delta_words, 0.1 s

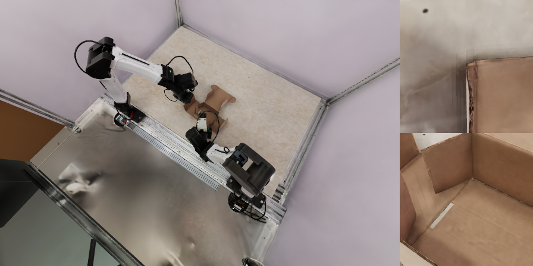R 14 769 295, 5 48 88, 100 -1 -5, 0. L -66 770 435, 31 95 7, 77 -21 -60, 1. Camera 819, 0 96 30, 100 0 0

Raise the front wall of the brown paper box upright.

R left 5 up 11 near 12 tipnear 1 L right 0 tipaway 0 close 1
